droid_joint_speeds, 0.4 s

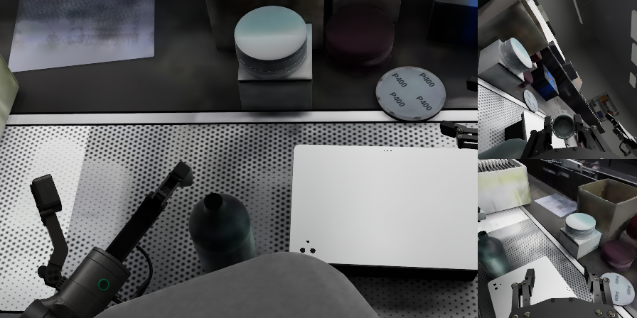R joints -28 36 47 -117 33 29 61, 377 -342 305, 76 59 -27, 62 -79 3, 67. L joints 2 26 18 -110 -91 26 -3, 449 12 236, 63 -77 1, -34 -27 90, 30. Camera 4 -4 948, 52 -8 -85, -29 -95 -9

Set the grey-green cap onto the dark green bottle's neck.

[0.60, -0.28, -1.07, 0.49, 0.25, -1.09, 0.18, 0.21, -0.39, -0.50, 0.18, 0.53, -0.96, 0.53, -0.14, 1.00]
